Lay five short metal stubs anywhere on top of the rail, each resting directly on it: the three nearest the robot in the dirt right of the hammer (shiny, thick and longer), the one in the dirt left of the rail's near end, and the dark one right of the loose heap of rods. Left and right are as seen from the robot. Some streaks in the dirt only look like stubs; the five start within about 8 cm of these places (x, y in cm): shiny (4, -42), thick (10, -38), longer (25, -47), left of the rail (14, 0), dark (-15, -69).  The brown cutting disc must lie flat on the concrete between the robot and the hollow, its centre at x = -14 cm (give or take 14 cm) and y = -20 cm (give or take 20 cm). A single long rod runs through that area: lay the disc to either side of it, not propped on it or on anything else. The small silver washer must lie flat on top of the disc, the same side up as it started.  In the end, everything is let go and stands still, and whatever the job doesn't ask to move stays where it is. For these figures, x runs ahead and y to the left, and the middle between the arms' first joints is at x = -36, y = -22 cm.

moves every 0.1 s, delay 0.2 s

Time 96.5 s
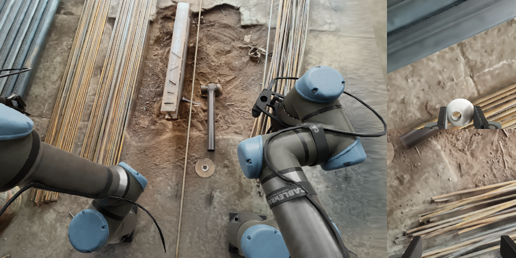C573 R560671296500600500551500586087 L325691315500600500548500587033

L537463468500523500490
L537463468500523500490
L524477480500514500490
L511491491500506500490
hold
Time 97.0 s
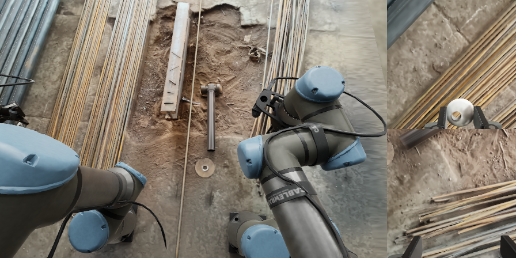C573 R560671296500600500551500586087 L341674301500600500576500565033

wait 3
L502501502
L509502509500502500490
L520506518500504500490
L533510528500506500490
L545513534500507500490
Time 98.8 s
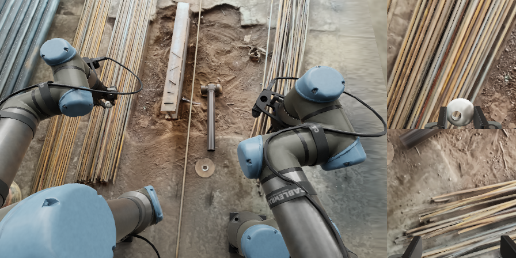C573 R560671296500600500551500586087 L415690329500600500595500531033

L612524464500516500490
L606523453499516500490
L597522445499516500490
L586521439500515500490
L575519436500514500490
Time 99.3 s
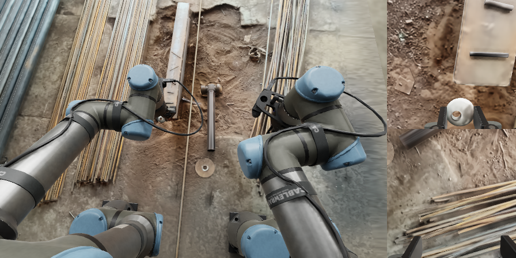C573 R560671296500600500551500586087 L466701315500600500600500506033

L565517435500513500490
L554515437499512500490
L543514441500510500490
L533512447500508500490
L524509456500507500490
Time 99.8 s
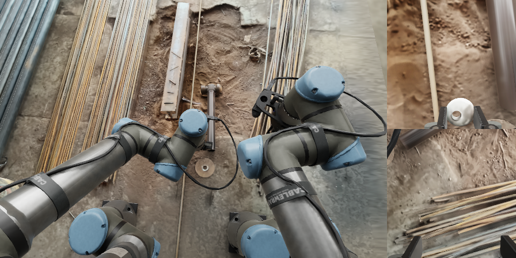C573 R560671296500600500551500586087 L498709287500600500599500485033

L516506467500506500490
L509504480500504500490
L504503491
L501501498
hold
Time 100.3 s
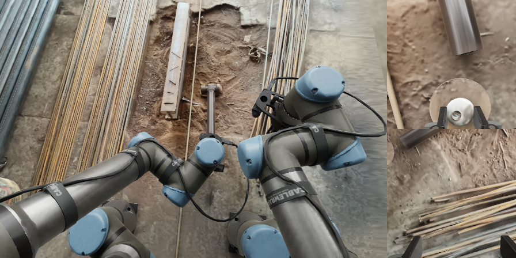C573 R560671296500600500551500586087 L506712271500600500597500475033

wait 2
L500501500
L500502499
L500503499
L499503498
L499502499
L500502499
L500503500
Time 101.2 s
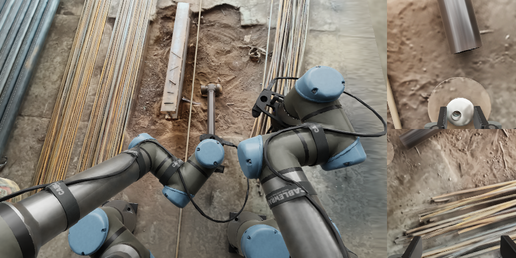C573 R560671296500600500551500586087 L506713271500600500597500475033

L500503500
L499503499
L500502499
L500503499
L500503500
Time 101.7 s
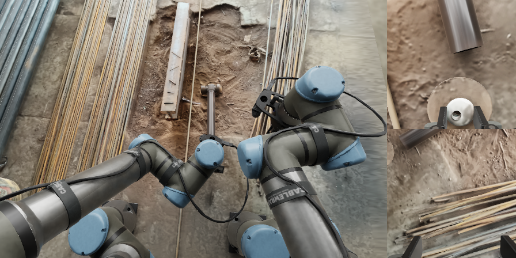C573 R560671296500600500551500586087 L506714270500600500597500475033

L500503500
L500504500
L500503500
L499502499
hold
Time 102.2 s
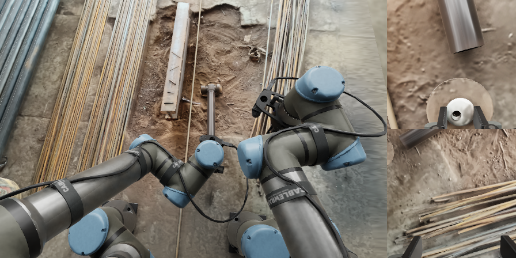C573 R560671296500600500551500586087 L507715270500600500597500475033

hold
hold
hold
L500500500500500500527
L500499500500500500527
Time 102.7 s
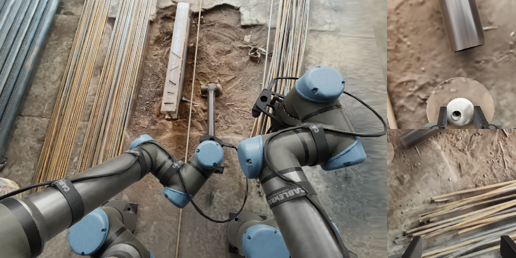C573 R560671296500600500551500586087 L506716270500600500597500475033

L500497501500500500527
L500495501500500500520
L496488503500497500508
L492482505500495500500
L483472509500491500500
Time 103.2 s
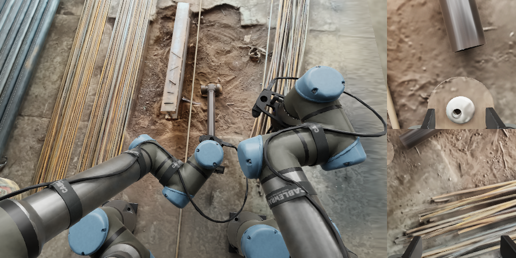C573 R560671296500600500551500586087 L506714270500600500597500475060

L478467512500490500500
L470459516500488500500
L466456519500489500500
L464453520500489500500
L465453519500489500500
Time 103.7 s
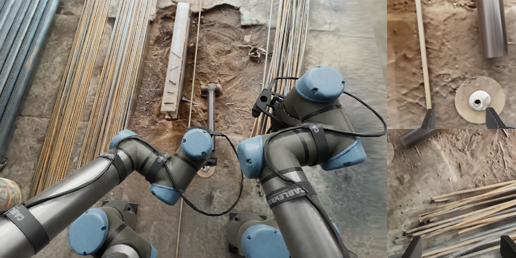C573 R560671296500600500551500586087 L496701275500600500599500490060

L478469512500492500500
L491486506500497500500
hold
hold
hold
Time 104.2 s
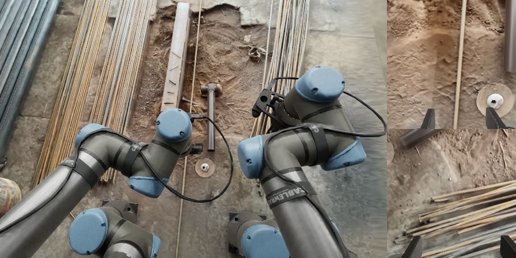C573 R560671296500600500551500586087 L486687280500600500600500501060

hold
hold
hold
hold
hold
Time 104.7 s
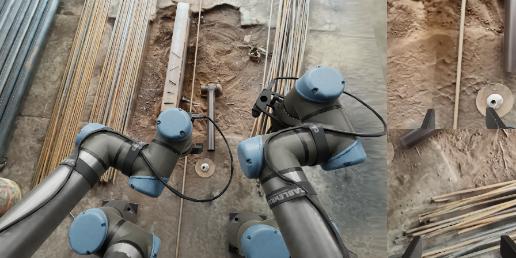C573 R560671296500600500551500586087 L486687281500600500600500501060

hold
hold
hold
hold
hold
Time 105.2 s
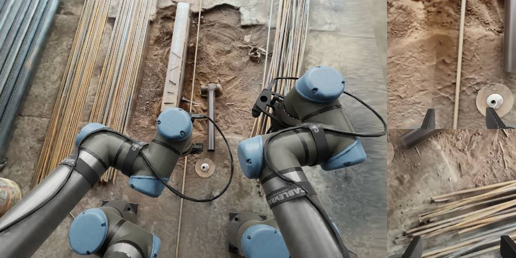C573 R560671296500600500551500586087 L486687281500600499600500501060

hold
hold
hold
hold
hold
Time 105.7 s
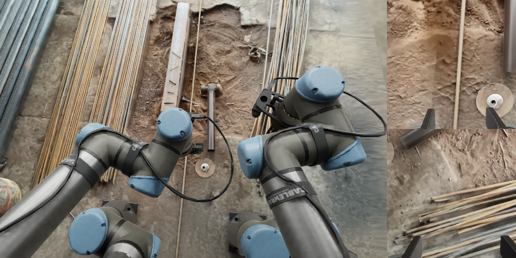C573 R560671296500600500551500586087 L486687281500600499600500501060

done
